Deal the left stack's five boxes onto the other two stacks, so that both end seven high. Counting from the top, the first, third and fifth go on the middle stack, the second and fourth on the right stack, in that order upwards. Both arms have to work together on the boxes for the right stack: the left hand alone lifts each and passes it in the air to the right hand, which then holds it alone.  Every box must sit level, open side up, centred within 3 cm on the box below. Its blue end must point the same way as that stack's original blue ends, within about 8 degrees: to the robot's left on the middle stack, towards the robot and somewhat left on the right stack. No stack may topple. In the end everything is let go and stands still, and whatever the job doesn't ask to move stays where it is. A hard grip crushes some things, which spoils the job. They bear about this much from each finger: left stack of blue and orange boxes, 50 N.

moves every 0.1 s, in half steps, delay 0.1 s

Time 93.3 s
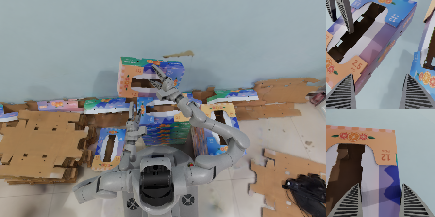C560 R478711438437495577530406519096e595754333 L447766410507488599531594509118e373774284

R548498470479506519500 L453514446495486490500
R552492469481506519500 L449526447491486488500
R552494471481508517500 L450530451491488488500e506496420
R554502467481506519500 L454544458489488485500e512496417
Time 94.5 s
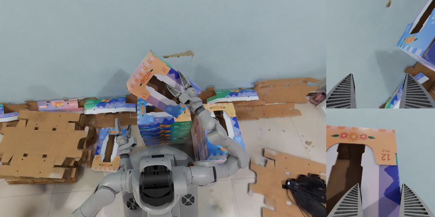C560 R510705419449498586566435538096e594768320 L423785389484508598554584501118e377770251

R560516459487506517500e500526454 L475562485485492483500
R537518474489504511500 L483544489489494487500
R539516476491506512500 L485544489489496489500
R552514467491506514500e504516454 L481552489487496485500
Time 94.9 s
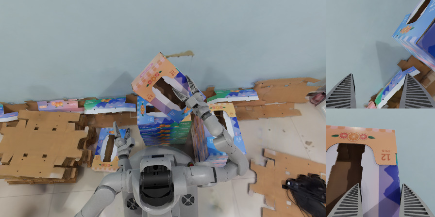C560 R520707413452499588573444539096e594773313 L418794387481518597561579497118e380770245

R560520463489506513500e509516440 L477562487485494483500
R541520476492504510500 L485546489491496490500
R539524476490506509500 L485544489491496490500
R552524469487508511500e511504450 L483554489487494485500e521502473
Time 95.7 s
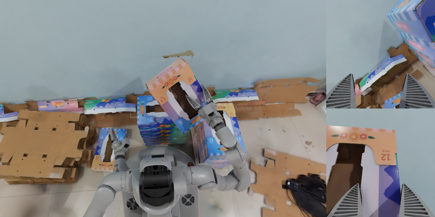C560 R540713401461504592584461538096e595776295 L411813384480536591574566490118e385769237

R569528475486512509500e520486427 L478562491487494483500
R543526484488506507500 L484542493491496490500
R543528484486508505500 L486542493491496490500
R555532481484510505500e521472441 L482554493487496485500
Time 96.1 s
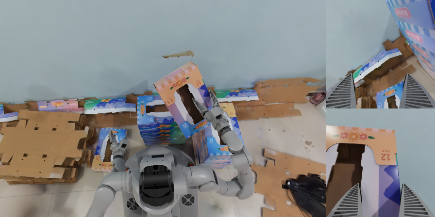C560 R552718397466511594588469535096e599774285 L407824382481546587581558487118e388770235

R567534479482512505500e524464425 L476562493485494483500
R539530486486506503500 L484542495491496490500
R539530488484508503500 L484544495491496488500
R553534485480512503500e525448447 L482556495487494483500
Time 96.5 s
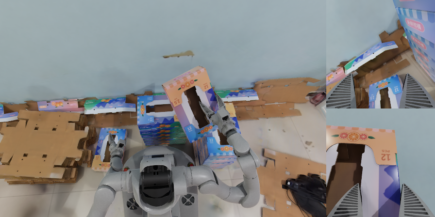C560 R562724394472520594592476532096e602767275 L403834381483555582586549485118e389771235

R565536485478514503500e527436433 L480560495485494483500
R561546487474512503500 L476566495485494483500
R561546487472512503500 L476570495485494481500
R557540489474512501500e524428461 L478564495485494483500
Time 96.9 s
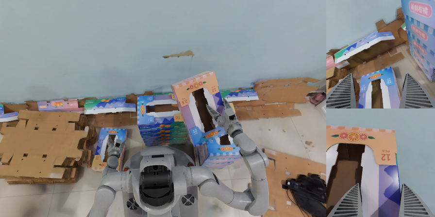C560 R574730391480533592595482527096e606758267 L400845380487563576591538484118e390773236

R553538491476512501500e520422457 L478564497485494483500
R553546491472512503500 L478568497485494483500
R551544491474510501500 L478564499487494483500
R550542493474510499500e515426485 L480564499487494483500
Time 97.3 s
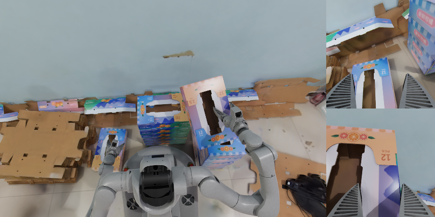C560 R587739389489550586597487520095e611743262 L395860378493573568596524485118e390777241

R550542493474510501500e513418483 L480568499485494483500
R548548494472510503500 L480564499487494483500
R546548492472510501500 L478562501487496483500
R548548494472512499500e509432510 L480566501487496483500
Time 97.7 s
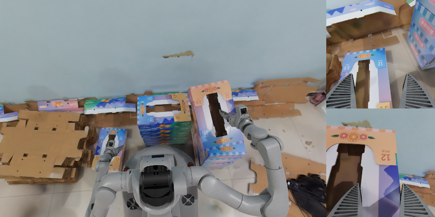C560 R598746388495564577598490514095e613730262 L391874377500580560598511486118e389780248

R544548494474510501500e506432506 L478562505489496485500
R544558494474510501500 L480562507489496485500
R546558494474510501500 L482564507489496485500
R544554494474510501500 L484562507489496485500
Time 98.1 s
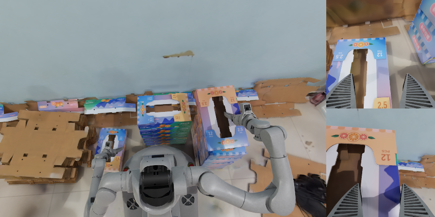C560 R608756387502576565599491508095e615719266 L387888376506585552599500489118e386782256

R536556498476508501500e503452526 L487558511491496488500
R528556497480506499500e499452514 L491552516495496490500
R524558495482506499500 L495542516496498492500
R520542497488504501500 L495534514496500494500
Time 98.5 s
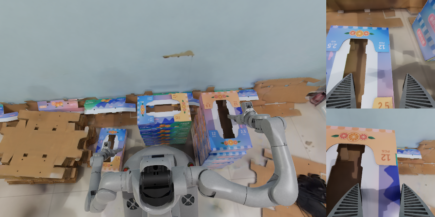C560 R616766386506584553600491504095e615713271 L385899377511587547599492492118e385783264

R514528501492504502500 L497526512496500494500
R504518498494502502500e500482504 L497512510
R500518498e498482498 L502502508
R502516500 L504498506
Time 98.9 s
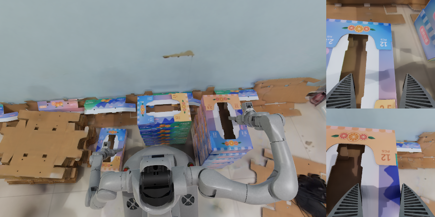C560 R618770386506586550600492502095e615711273 L383903378513588546599490492118e384784268

R498518500498500500500 L504498504
R498514500 L504498504
R496512502 L506498504
R496510502 L504498502
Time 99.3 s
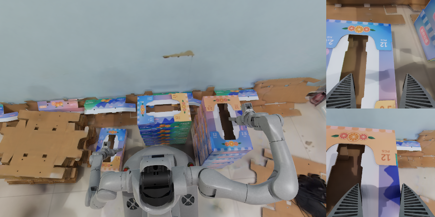C560 R619774386507587549600491502095e615711272 L384903378513588546599490492118e384784269

R496508502500500502500
R496508502
R498506502
R496502502
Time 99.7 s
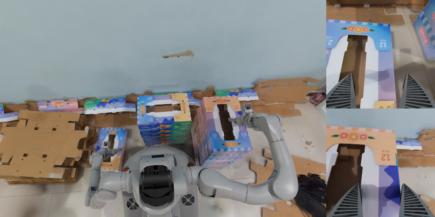C560 R619776386507587548600491502095e615711272 L384902378513588546599489492118e384784269

R496498504
R496498504
R496498504
R496496502
R496498502
R496498502
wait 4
R500500500498500500525 L505526516
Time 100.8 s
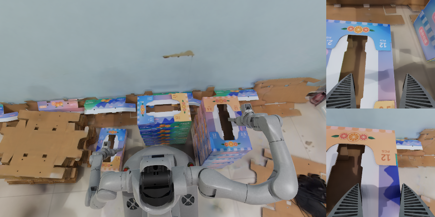C560 R619776386506587549600492502095e615711272 L384902378513588546599489492118e384784270

R500500500498500500525 L510550533500498500500
R502502498498500498517 L507540528
R502502496 L503534526
L501544524
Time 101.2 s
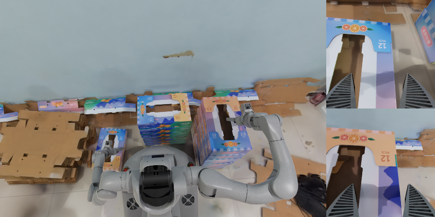C560 R618775387506587549600492502119e615711273 L386909383514588546599489492118e386786276

L503538522
L501526518
L500514508500500500494
L500508502500500500494
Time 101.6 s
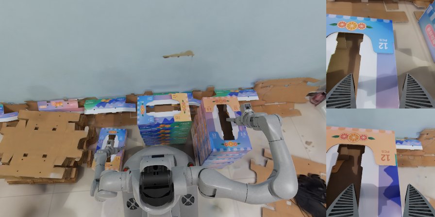C560 R618775386507587548600491502119e615711273 L387915387513588546599489493118e388787282

L500504498500500500488
L500504496498500500488
L500504496498500500488
L500504496498500502488
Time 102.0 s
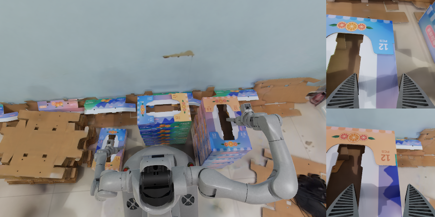C560 R618775386507587548600491502119e615711273 L387915387514587547599488493098e388787283

L500504494498500502488
L502504496500500500488
L500504496500500500494
L500502496500500500494
